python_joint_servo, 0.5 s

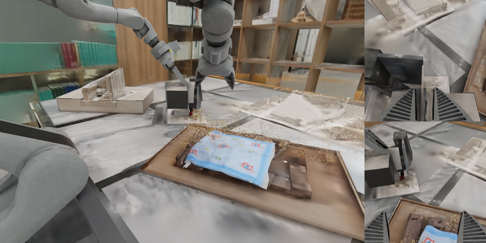R joints -33 -49 -26 -105 39 -47 19, 611 -143 271, 55 49 -67, 66 -75 -1, 119. L joints 4 18 26 -45 2 39 -43, 742 191 212, 48 -37 -79, -59 -81 2, 29. Camera 62 -642 433, 57 72 -39, 78 -62 0
right.servo_j([-0.574, -0.860, -0.451, -1.826, 0.683, -0.818, 0.338])
right.gripper.move(0.119)
left.servo_j([0.068, 0.321, 0.451, -0.793, 0.030, 0.686, -0.756])
left.gripper.move(0.029)

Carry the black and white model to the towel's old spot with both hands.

right.servo_j([-0.468, -0.646, -0.640, -1.858, 0.604, -0.860, 0.261])
right.gripper.move(0.120)
left.servo_j([0.060, 0.322, 0.458, -0.799, 0.042, 0.702, -0.758])
left.gripper.move(0.000)
